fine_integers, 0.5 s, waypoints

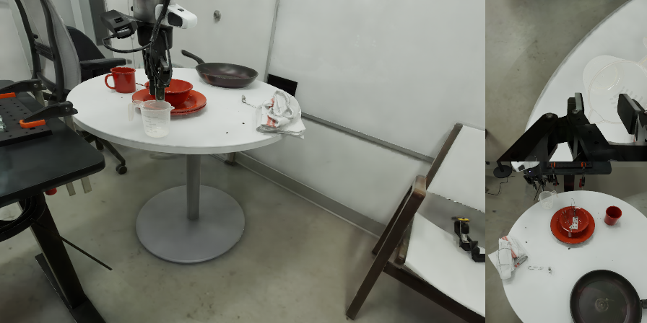R 386 -189 131, 0 8 -100, 26 96 7, 40. Camera 19 -754 353, 69 50 -53, 64 -76 11
38583,-18896,13100,-4075,-31037,-1200,3956

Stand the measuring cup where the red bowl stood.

38865,-19163,7151,-4111,-31173,-1296,3895
